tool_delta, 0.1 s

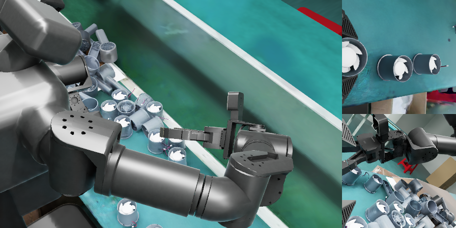R -10 963 847, -89 27 37, 44 68 59, 79. L -173 1091 780, 47 71 -52, -76 2 -66, 54. Camera 1137, 0 72 69, 100 0 0

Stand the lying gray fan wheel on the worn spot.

R500500500500500500501 L494502506498500500486
